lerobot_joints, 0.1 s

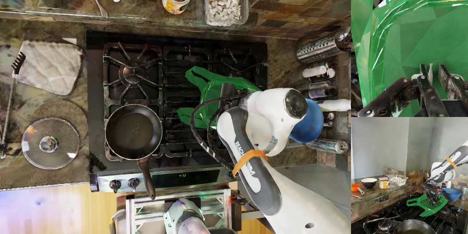R joints -19 4 2 -137 1 142 81, 479 -146 73, 0 0 -100, 98 -17 0, 23. Camera 452 209 770, -1 -21 -98, 0 -98 21
{"j1.pos": -18.6, "j2.pos": 3.8, "j3.pos": 1.5, "j4.pos": -137.0, "j5.pos": 1.1, "j6.pos": 142.2, "j7.pos": 81.4, "grip.pos": 26}

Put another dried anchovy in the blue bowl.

{"j1.pos": -18.7, "j2.pos": 3.8, "j3.pos": 1.6, "j4.pos": -137.0, "j5.pos": 1.1, "j6.pos": 142.2, "j7.pos": 81.4, "grip.pos": 23}
